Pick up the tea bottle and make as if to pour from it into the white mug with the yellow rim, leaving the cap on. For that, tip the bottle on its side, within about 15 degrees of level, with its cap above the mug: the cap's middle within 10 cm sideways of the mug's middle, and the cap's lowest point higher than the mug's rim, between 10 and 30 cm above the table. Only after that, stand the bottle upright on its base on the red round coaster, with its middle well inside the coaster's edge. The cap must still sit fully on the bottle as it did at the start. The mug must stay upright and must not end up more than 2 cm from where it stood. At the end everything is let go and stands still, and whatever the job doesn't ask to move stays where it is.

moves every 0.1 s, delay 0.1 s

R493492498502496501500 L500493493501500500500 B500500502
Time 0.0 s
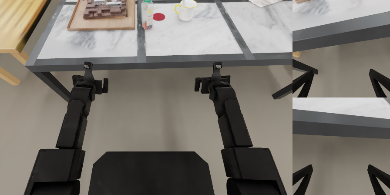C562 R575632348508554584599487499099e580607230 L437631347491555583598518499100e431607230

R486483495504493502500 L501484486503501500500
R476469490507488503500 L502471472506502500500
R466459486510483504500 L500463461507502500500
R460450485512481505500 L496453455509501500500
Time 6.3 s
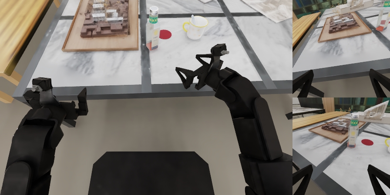C561 R533587334441521578580500560099e589601228 L435588307494531595598518500100e423596188

B521504500
B521504500
B521504500
B520503500
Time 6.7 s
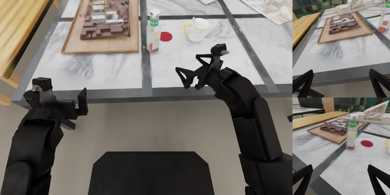C562 R539583335442521578580500560099e594598229 L440584308495531595598518500100e428592190

B520503500
B520503500
B520504500
B521504500
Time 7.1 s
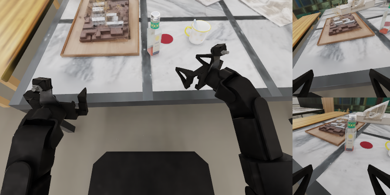C561 R536588333441521578580500560099e592603227 L438589306494531595598518500100e426598187

B521504500
B521504500
B521503500
B521503500
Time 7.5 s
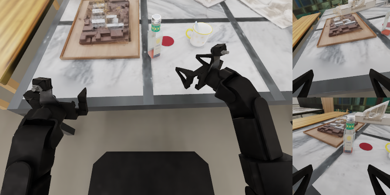C561 R534586335441521578580500560099e590601230 L436587308494531595598518500100e424596190

B520503500
B520504500
B520504500
B520504500
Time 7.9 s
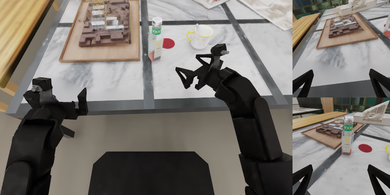C562 R535588333441521578580500560099e591603228 L437589306494531595598518500100e426598188

B521504500
B521503500
B521503500
B521503500
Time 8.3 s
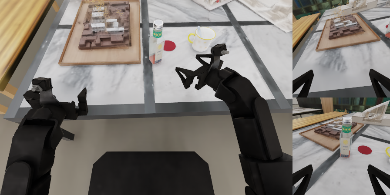C561 R538586335442521579581500559099e592601229 L439587309496531595598518499100e426596191

B521504500
B521504500
B520504500
B515503500
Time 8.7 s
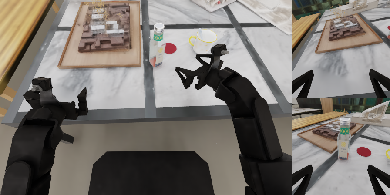C561 R535590334441521578580500561099e592604229 L437591306494531595598518501100e427599187

B510502500
B506501500
hold
hold
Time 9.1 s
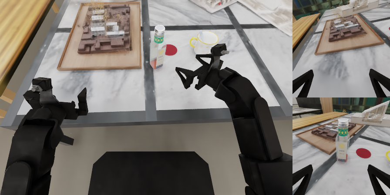C561 R537589333442521578580500560099e592604228 L439590307495531595598518500100e427598188

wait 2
R495504506500501499500
R490508512500503499500
R480516524500505500500
R472523531499506501500
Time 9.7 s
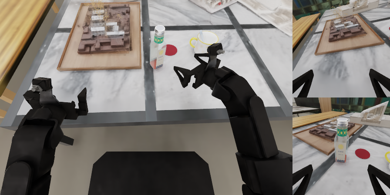C561 R534591338445521581583498556099e587605231 L439590307495531595598518500100e427598188

R470526533498506501500
R472526532498506501500
R479522525498504500500
R484518517498502500500
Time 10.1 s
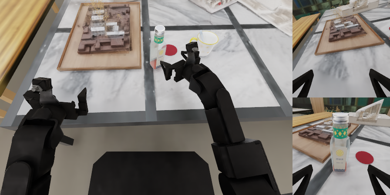C561 R525598349451520585587499550099e577607238 L439590307495531595598518500100e427598188

R493510508
R497506503
R498502501
R499502501
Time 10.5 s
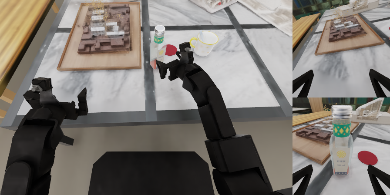C561 R522601352452521585587500549099e574607240 L439590307495531595598518500100e427598188

R499502501
R499502501
R499502501
hold
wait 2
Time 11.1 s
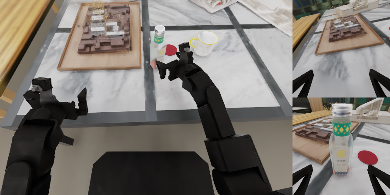C561 R522601352453522585587499549099e573607241 L439590307495531595598518500100e427598188

hold
R496502507
R492504514499501500500
R488506522499502500500
R485507525
R485510526
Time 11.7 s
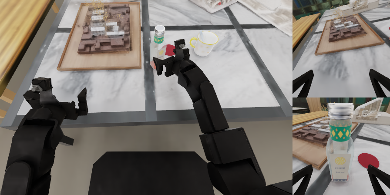C561 R518602360454521587588499547099e570606248 L439590307495531595598518500100e427598188

R487511526498501500500
R490511521
R490510516
R496508508499501500460e503496510
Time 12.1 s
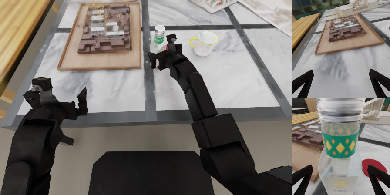C561 R514604368455521587589500546099e566604255 L439590307495531595598518500100e427598188

R500505503499501500460e505498505
R500502498500499499460
R506502500500500499477
R506502500499500500485
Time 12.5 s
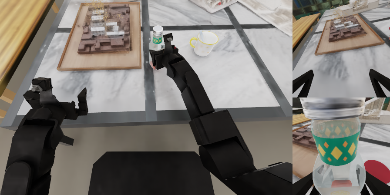C561 R512605369456521587589500545057e565603257 L439590307495531595598518500100e427598188

R506502500499500500485
R505501501500500500485
R504492500
R503484500
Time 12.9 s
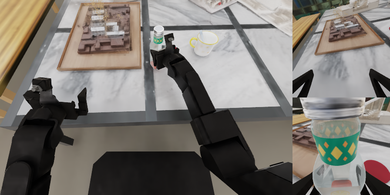C561 R513605370456522587589500545057e566603258 L439590307495531595598518500100e427598188

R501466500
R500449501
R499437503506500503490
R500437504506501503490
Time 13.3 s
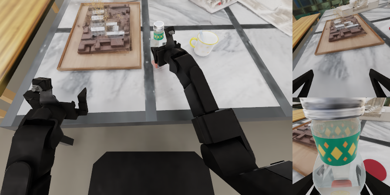C561 R513598369456527585589499546057e567602259 L439590307495531595598518500100e427598188

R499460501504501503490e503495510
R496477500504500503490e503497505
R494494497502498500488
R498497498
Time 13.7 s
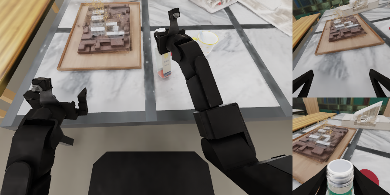C561 R514586370457523587590500544040e567601262 L439590307495531595598518500100e427598188

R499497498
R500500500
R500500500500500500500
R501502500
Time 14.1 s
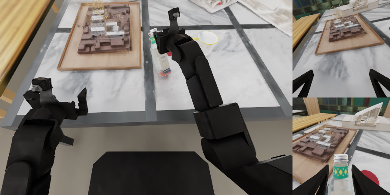C561 R513585370456522587589500545041e567601262 L439590307495531595598518500100e427598188

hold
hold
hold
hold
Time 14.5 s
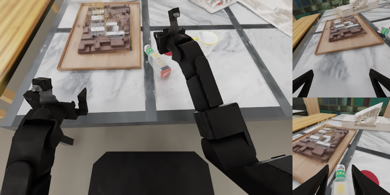C561 R513585370456522587589500545041e567601263 L439590307495531595598518500100e427598188

R500504500496500498540
R499507501492499496540
R498508503487499494540
R498510504482500491526
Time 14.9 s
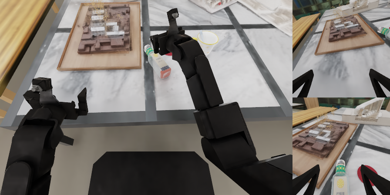C561 R514588370457533584589500545080e567600264 L439590307495531595598518500100e427598188

R496513504479500490514
R494515504478500490500e497482529
R491515504477499490500e496479532
R493517504477498488500
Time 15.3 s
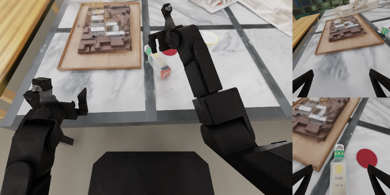C561 R515595370466564569590500544099e566594273 L439590307495531595598518500100e427598188

R496519505477500489500
R491520503476500489500
R491520502475500489500
R493519503475500489500e490463535
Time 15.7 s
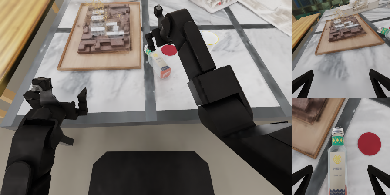C561 R515602371481589542590499544099e563584286 L439590307495531595598518500100e427598188

R494520503477500490500e491460534
R500520503478500487500
R498518499482500491500
R497513500488499492500
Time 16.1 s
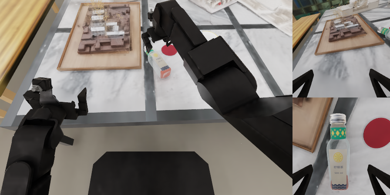C561 R514608372493599513590501544099e560570298 L439590307495531595598518500100e427598188

R499509499494500496500
R499505499497501498500
R497502498
R496502498
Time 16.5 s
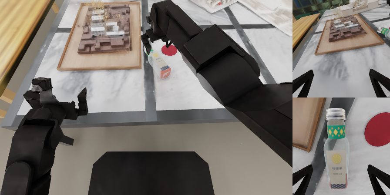C561 R514610372498600505590499544099e558563302 L439590307495531595598518500100e427598188

R496500499
R496500499
R496499499
R497499500
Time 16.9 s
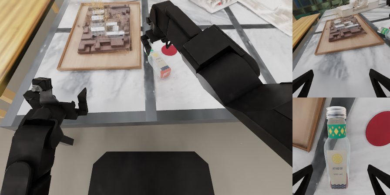C561 R514611372498600504590499543099e558563302 L439590307495531595598518500100e427598188

R499499501
hold
hold
hold
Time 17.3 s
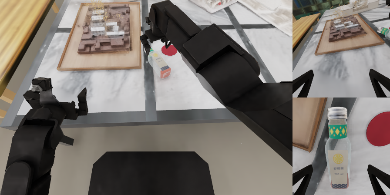C561 R514611372499600504590499544099e558563303 L439590307495531595598518500100e427598188

R499508498500499501496
R499515496
R500524493499499500494
R500532491
R501533491498500499495e501503498
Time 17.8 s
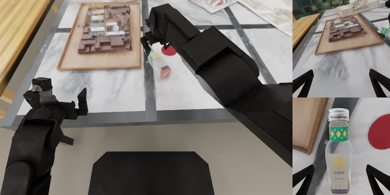C561 R513615372497600506590500545093e558563302 L439590307495531595598518500100e427598188

R501528493e500500500
R508522498500500497495
R508520499
R506514498499500498460
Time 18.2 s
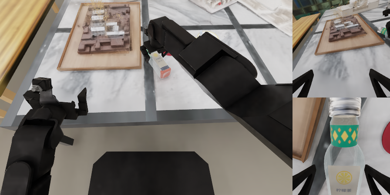C561 R512624370496600506589501545087e557564302 L439590307495531595598518500100e427598188

R503508497499500498460
R501503498500500499470
R500502499500499500486
R501502499500499500486
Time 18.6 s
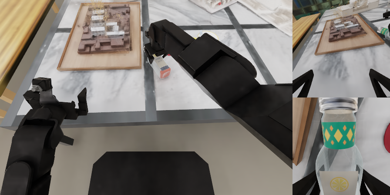C561 R513626370497600505589500545056e556564302 L439590307495531595598518500100e427598188

R501502499500500499486
R501493499
R501484498
R500470500506499503490
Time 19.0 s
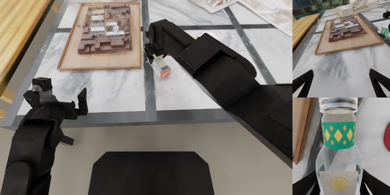C561 R513625369498600503589500545056e558564302 L439590307495531595598518500100e427598188

R503459503512500506490e533506495
R505460503516500508490e539508492
R505464501517498506490
R498470498515497507490
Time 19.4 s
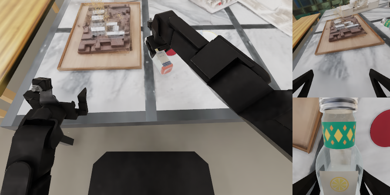C561 R514613369492598516590500543056e567568299 L439590307495531595598518500100e427598188

R497475497513498507490
R500482499508499504490
R504488502504500502490e511496500
R505494504e508494502
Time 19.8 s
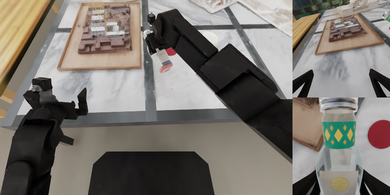C561 R512607367485595528589500545056e572571296 L439590307495531595598518500100e427598188

R504494503
R502492503
R502491503
R502493503
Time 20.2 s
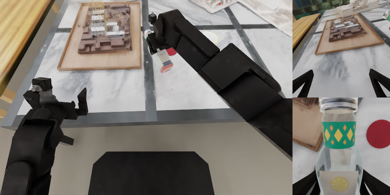C561 R513607367485595529589500545056e574571296 L439590307495531595598518500100e427598188

R502496502
hold
hold
hold
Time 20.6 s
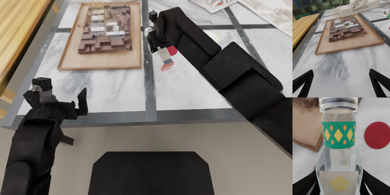C561 R514606368485594530589500545056e575570296 L439590307495531595598518500100e427598188

R505496499504501501490
R510491498509502502490
R518485495516503503490
R524483492520504504490
R528477492524503504490e538514473
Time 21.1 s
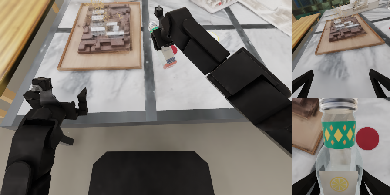C561 R519600368484587546591495541056e581573292 L439590307495531595598518500100e427598188

R530472493527503503490e537512472
R533473494527502499490
R529478492525502499490
R535482495525502496490
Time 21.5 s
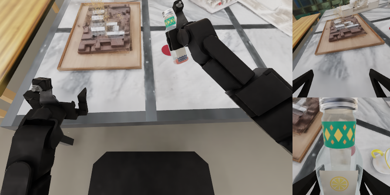C561 R531590367484562577593483533056e596577281 L439590307495531595598518500100e426598188

R539482498524502493490
R545485501523503489490
R545487504522502487490
R546492506519501484490
